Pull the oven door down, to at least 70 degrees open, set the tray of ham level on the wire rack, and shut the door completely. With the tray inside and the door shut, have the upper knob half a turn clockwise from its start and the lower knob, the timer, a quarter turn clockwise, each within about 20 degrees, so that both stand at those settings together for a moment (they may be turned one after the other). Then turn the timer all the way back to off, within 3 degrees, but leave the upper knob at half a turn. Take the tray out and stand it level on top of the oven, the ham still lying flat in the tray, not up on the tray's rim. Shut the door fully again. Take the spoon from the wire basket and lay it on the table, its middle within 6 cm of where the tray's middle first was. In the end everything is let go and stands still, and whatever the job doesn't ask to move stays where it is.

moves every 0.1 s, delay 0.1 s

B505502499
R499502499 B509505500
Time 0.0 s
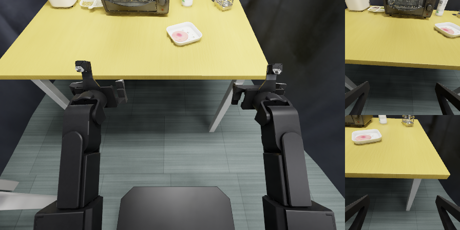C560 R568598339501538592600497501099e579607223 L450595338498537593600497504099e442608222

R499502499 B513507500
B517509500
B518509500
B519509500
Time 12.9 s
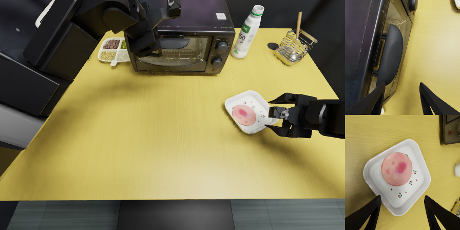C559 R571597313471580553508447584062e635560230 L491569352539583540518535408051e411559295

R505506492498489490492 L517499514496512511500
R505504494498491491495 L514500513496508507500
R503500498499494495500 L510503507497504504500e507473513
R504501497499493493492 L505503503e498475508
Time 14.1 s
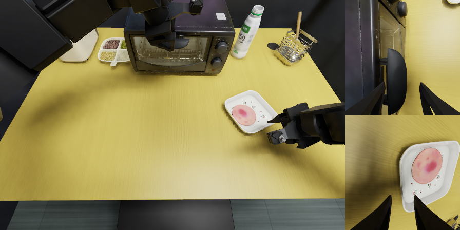C559 R575604305481591537466458584033e637554238 L498569357533590529499531405051e415536307

R501497500501498498500 L502501499e497484502
R501497500e504491503 L496500500
R500497499e504491503
R501497499
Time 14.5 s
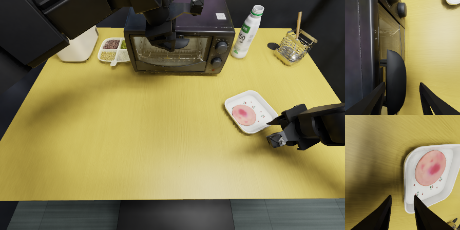C559 R575605305483591537463460583033e637554239 L499569357533590528498531405051e415533308

R499496500
R498497500
hold
hold
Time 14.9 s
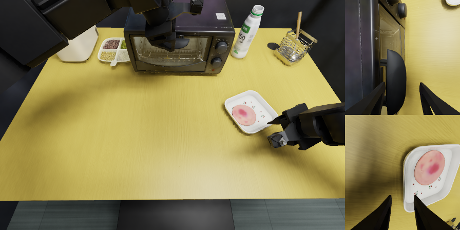C559 R575604304482591537462459583033e638552239 L499569357534590529499531405051e414533308

hold
hold
hold
hold
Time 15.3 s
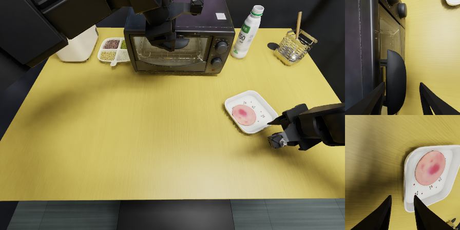C559 R575604304482591537461459583033e638552239 L499569357534590529499531405051e414532308

hold
R500508505500499500500 L501505504
R500517510 L501511508500501500500
R498521511499500500495 L500516508
R495524509498501501495 L499519506
R495518507499501501493e495508507 L502518488505500500500
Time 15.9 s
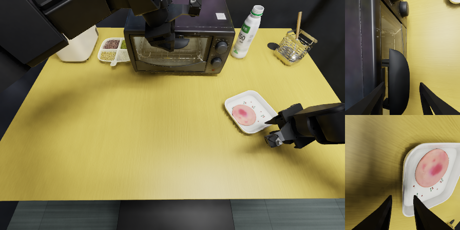C559 R575608307483591538459459581030e637554241 L498571359535589530498532405051e414533307

R498513504e497503505 L503520474511500500500
R501508503499501500488 L505521459513503499500
R503506503499502500490 L503521458514504499500
R502505503499502500479 L504526459514504500495
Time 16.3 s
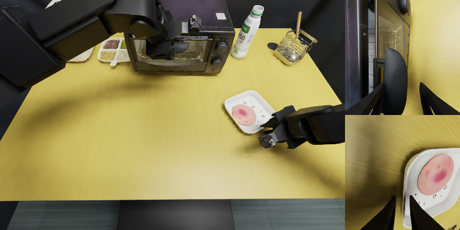C559 R574611308482591537459459581017e636555242 L498575354533582547501549413051e410541303

R502505503499502500485 L504530459513503500495
R502505503 L504535462513503500490
R501504502 L503539462513504500493
R501493502 L503545465511503501491
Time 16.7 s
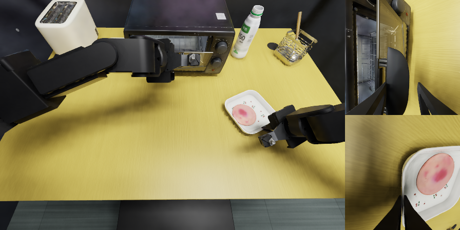C559 R574611308482591537459459581004e636555242 L498581345534565568501572430043e405552295

R500482502 L503548468511502501494
R500469504501503501497 L503548473511502501491
R501459509504506500497e507480507 L502550477510502501494
R502455510505509499497e509476509 L501550483509501502500
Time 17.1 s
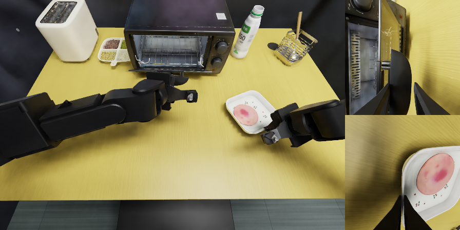C559 R573606307483593534464462585004e636554244 L499591338536546581501587450033e404564286

R504458505503508498497 L499547488506500503500
R500468500502506499497 L498541493505499503500
R499481499502502499497 L498529497502498502500
R500483499502502498497 L499521497498499502500
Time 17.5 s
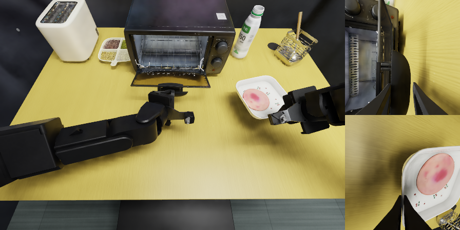C559 R575593310488592538475461589004e639547247 L499602334537535586501593462031e405571280

R499482498501503499497 L500513498498499502500
R498480499502502499497 L500510499
R500483499502502499497 L500510498
R499486497502501499497 L501510498
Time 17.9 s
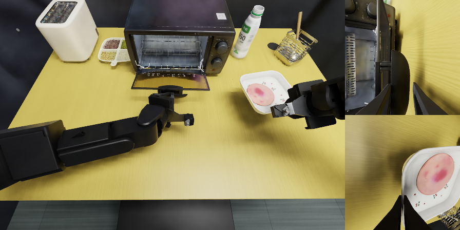C559 R575588311491592538481461590004e639544248 L499604334536535586500593462031e405572280

R499487497502501499497 L501509498
R499486497502501499497e505482502 L501506498
R499487498501501499497e505480503 L501502498
R501487496
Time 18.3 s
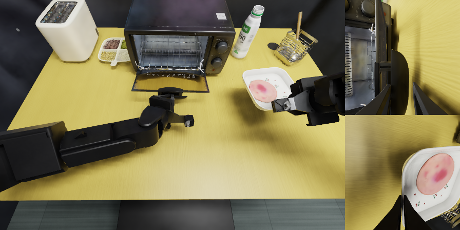C559 R574585311493592539485460591004e640542249 L499606334535537586500592461031e406573279

R499491497
R498494496
R499495496
R498495496
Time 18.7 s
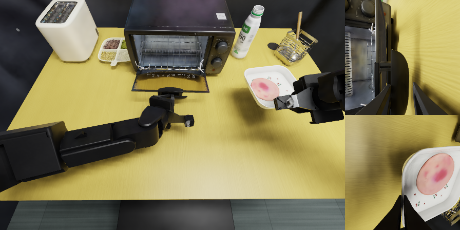C559 R575583311493592539485461591004e640539250 L499606334535537586500592461031e406573279

R499495496
R499496498
R500498499
hold
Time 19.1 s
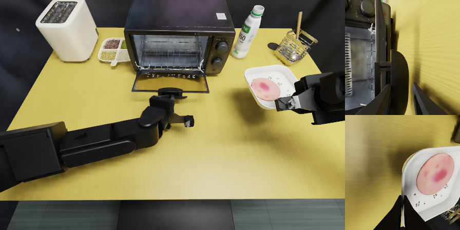C559 R575582311493592539484460590004e641538250 L499606334535537586500592461031e406573279

hold
hold
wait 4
R485499502
R470499504
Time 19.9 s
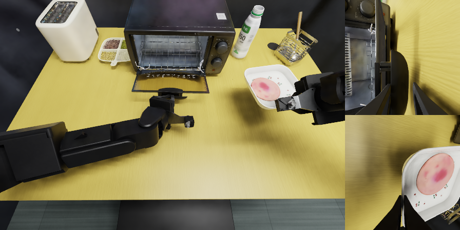C559 R575582310495592539484460590004e640539251 L499607334535537586499592461031e406573279

R452498506501496504497
R462500503500495504497e489504529
R468499503500496502497e490495530
R472496506501497498497
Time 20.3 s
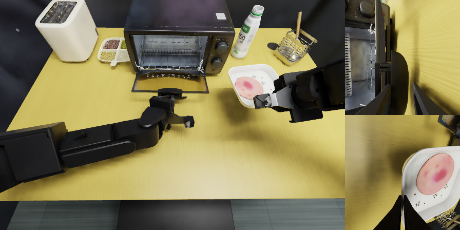C559 R562582312492592539484460590004e635544261 L499607334535537586499592461031e406573279

R460498505500496500497
R462500502499495503497
R465499503500496503496e483497531 L499499502
R467497505e482486536
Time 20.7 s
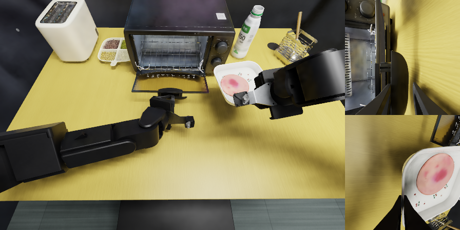C559 R552581313492592539482460590004e629546272 L499607334535537586499592460031e406573279

R459495506502496499496 L499499502
R466498502501495501496 L499498501
R467500501500495501496 L499498501
R467499505e474485534 L499499501
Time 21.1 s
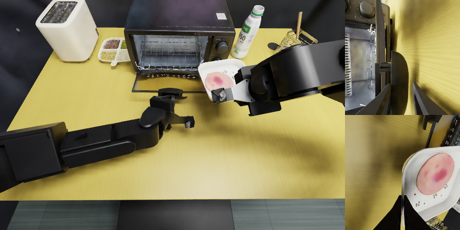C559 R541581314492592539481460590004e622541284 L499607334535537586499592460031e406573279

R455496507501496500496e464482544 L498499502
R469497507501495499496 L499499501
R472501508 L499499501
R469502509
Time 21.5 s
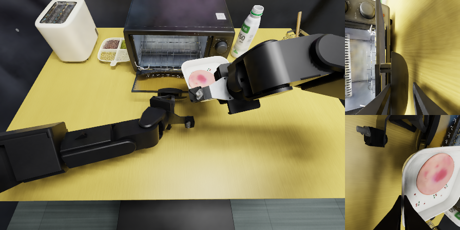C559 R530579315490591540477459588004e613537296 L499607334535537586499592460031e406573279

R456499510500498500496e458487534 L499499501
R469498508501497500496
R475501513
R471503518e468485521
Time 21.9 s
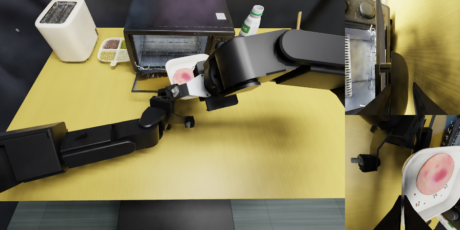C559 R518579317489591540476459588004e602533304 L499607334535537586499592460031e406573279

R460502521e457479527
R473498516
R481503522500504499497
R482508528499506499497e474483513
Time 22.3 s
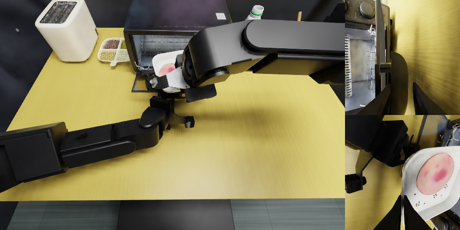C559 R508579323489591540476459588004e592528311 L499607334535537586499592460031e406573279

R476508535499506500497e467477516
R483506540502506498496
R489510542501508499497
R494513536500508498497e479489507
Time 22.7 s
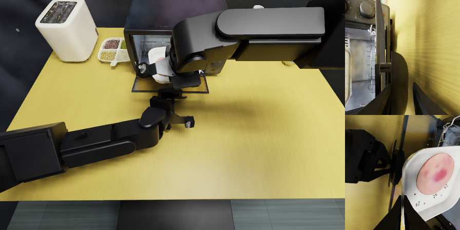C559 R503582334492591540484459590004e584523314 L499607334535537586499592460031e406573279

R494513536500508498497e478487507
R494510538501507498497
R495506533501506499496
R497505530501506499496
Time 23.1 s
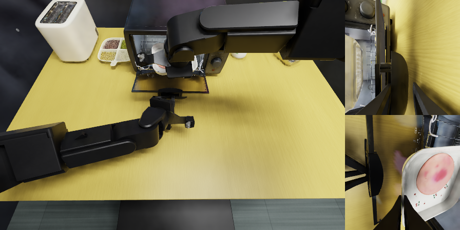C559 R502587346496592540492460591004e579521316 L499607334535537586499592460031e406573279

R496504527501505500497
R494504527501505500496e480492505
R495503517500504499496e483490504
R497502515501503498496
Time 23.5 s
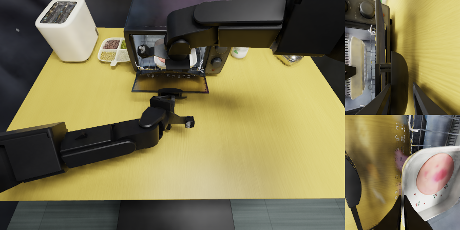C559 R501589354498592540497460592004e575520317 L499607334535537586499592460031e406573279

R495502515
R495504516501503499496
R495504514501503499497
R494504510
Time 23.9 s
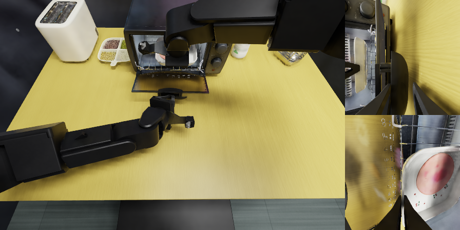C559 R502590359500592540500460592004e573519317 L499607334535537586499592460031e406573279

R495504507
R496506505
R495508503
R495510502
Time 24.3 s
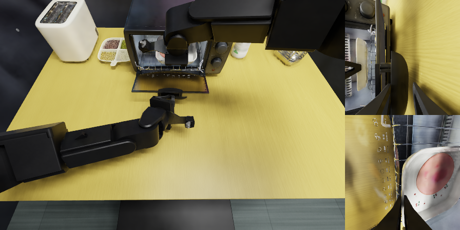C559 R502590361500591541501459591004e572519318 L499607334535537586499592460031e406573279

R495508501
R495507500
R495506500
R495506500
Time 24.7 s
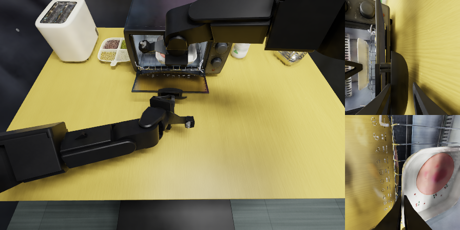C559 R502591361500591541501459591004e571519318 L499607334535537586499592460031e406573279

R495505500
R496504499
R498502500
hold
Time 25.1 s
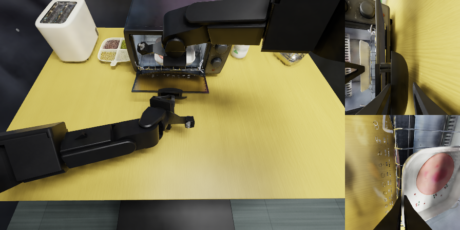C559 R500592361500591541500459591004e570520318 L499607334535537586499592460031e406573279

hold
hold
hold
R500500500500500500518
R500500500500500500518
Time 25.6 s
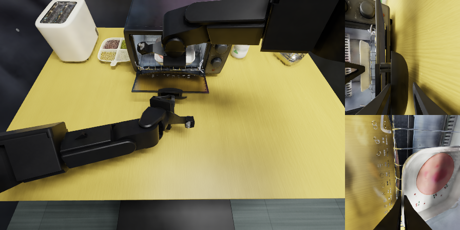C559 R500592361500591541501459591005e570520318 L499607334535537586499592460031e406573279

R500501500500501500516
hold
hold
hold
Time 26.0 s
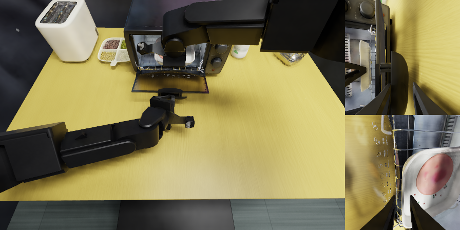C559 R500592361500591541500459591021e570520318 L499607334535537586499592460031e406573279

hold
R500486494
R500472488
R508466482501496501500
R519461484505494501500
R529466489505496500500
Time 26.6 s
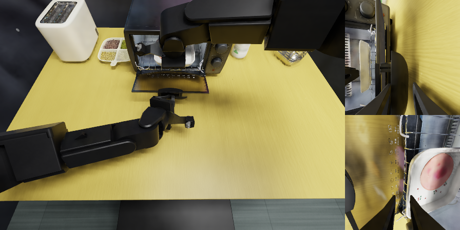C559 R501587356502591540498460591021e572518317 L499607334535537586499592460031e406573279

R530473488505495500500
R529475485506494500500e534475488
R534475484506494499500e537473485
R527480489505495498500
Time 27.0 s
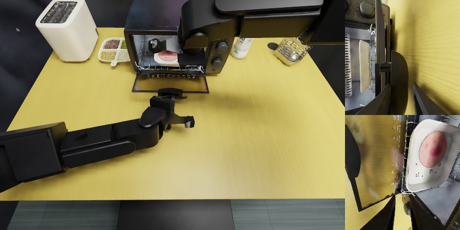C559 R512579351500589546493454589021e585512314 L499607334535537586499592460031e406573279

R525485489505495498500
R529486486507492497500
R538482484508492497500
R541482487510491495506
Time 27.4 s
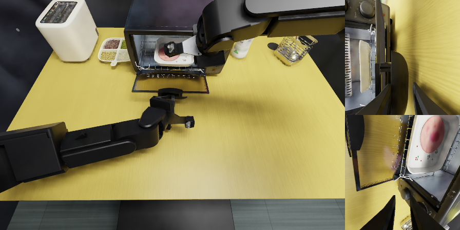C559 R522575348499585553484447584021e595507309 L499607334535537586499592460031e406573279

R537485487513489493506e534484477
R532490487513488492508
R530492488512488491506
R527494491512489491508
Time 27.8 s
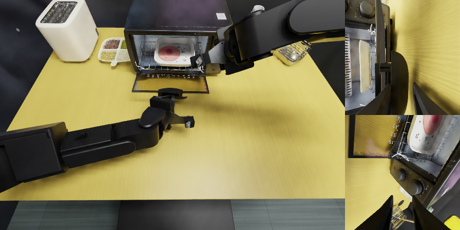C559 R535572346498574568466436569029e607503302 L499607334535537586499592460031e406573279

R526494493513489492506
R526495493513489492508 L500488502494500500500
R527496492512490492506 L500475503488500500500
R524497492512490491508 L501460507488501499500
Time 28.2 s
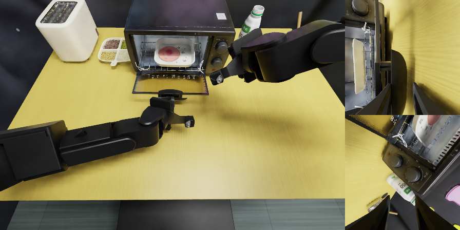C559 R544571346495559581448430548038e614504296 L499608333534546582498588452031e406572281

R522498492512491491505e523510479 L501454511489501498500
R518501493510492490506e519513482 L501450519490500498509
R516505493509493490500 L501448523491499498509
R507501496510493489505 L500450529492499498512
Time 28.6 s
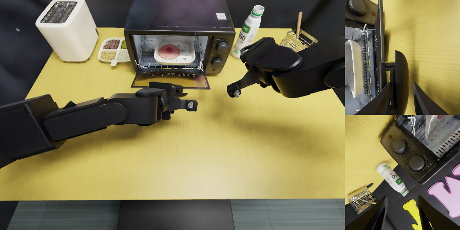C559 R552570346492543590431433526046e620506291 L499598333535566567496572431034e405562288

R505503496509494487500 L501454532490498498508
R500506497509495485500e497515505 L500460535489498499510
R494508499508496485500e492520510 L501465538489497499507
R483508502508497486500 L499470540488496500506e514475521
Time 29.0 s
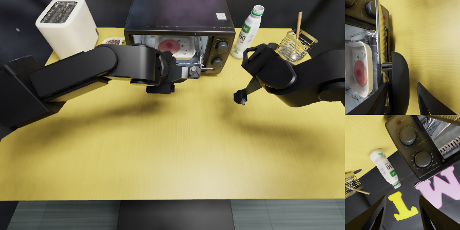C559 R555572347493532595416447512049e619509292 L499585339536578551495557418045e406551296

R481501508510498485500 L499475540487497500500
R481502510509498484500 L499480541487497500500
R485507508508499483500e478522518 L497484542487496501500
R492507505504500490500e491522507 L497491530493496501500
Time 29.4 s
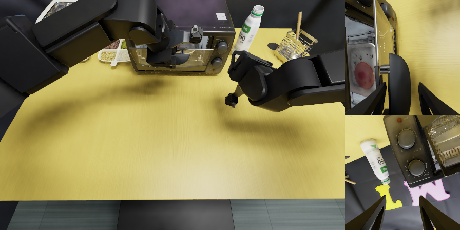C559 R549573349496520598406467503049e611515300 L500577350536587534495539408048e411542303

R491507505504501493500 L496496522497496501500
R490499510509501487500 L497499515497498501500
R482501512510500484500 L499498516496498500500
R483507508507499486500e480526509 L500497516497499500500
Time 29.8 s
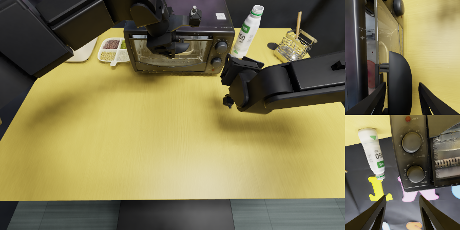C559 R545575352500510599401485501049e604522304 L499575358535589530497533406048e415537307

R492508505503500491500e493526501 L499498511
R496505504503502494500 L499499507
R494498506505501493500 L499499504
R490497507506500494500 L500499502
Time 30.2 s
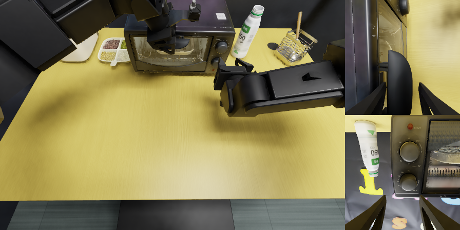C559 R542579353500504600400501500049e599531307 L499574361535589528498531405048e417536308

R492501505504500494500e493516500 L501499502
R497502504503501495500e498517497
R499502501
R499497502
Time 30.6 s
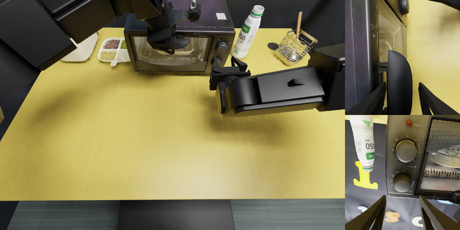C559 R539580354500499600400510500049e596535307 L499574361535590528497531405048e417535308

R499494503 L500499499
R499494503 L500499496
R499494503 L500499496
R500495502 L500499496e497496499
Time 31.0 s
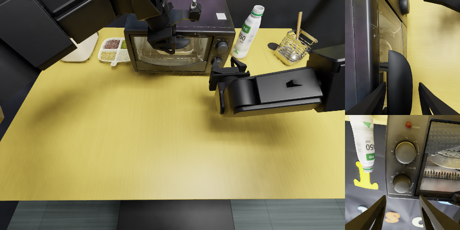C559 R539580354501499600400509501049e596536307 L499574361535590528498530405048e417535308

R500496501 L500500497e497496500
R500497501 L498500497
R500498501 L498499497
L498499497
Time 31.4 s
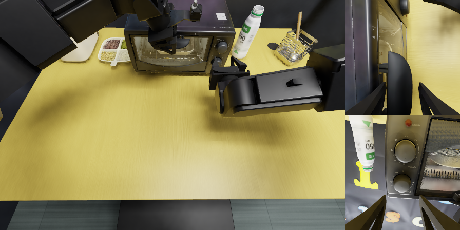C559 R539580355501499600400509501049e596536307 L500575361534590528498530405048e417534309

L499499497
L499500498
hold
hold
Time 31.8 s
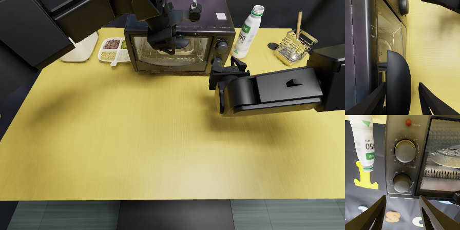C559 R539580355501499600400509501049e596535307 L499574360535590528498531405048e416534308

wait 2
R501498514
R502497528499500500500
R504493533
R504494528502501498500
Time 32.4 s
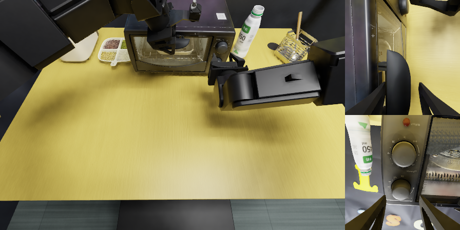C559 R539579361501500600400507501049e594532309 L499574360535590528498531405049e416534308

R503502514500501498494
R502503505500500498494
R501501501500500499488e501502499
R502500500500500499488e502502499
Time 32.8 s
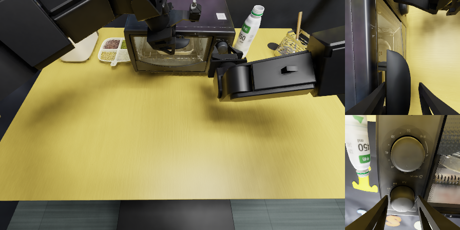C559 R539578366501499600400508501042e592529310 L499574360535590528498531405049e416534308

R502502499499500500488
R502500500500500500492
R502501499500500500494
R502502499499500500494
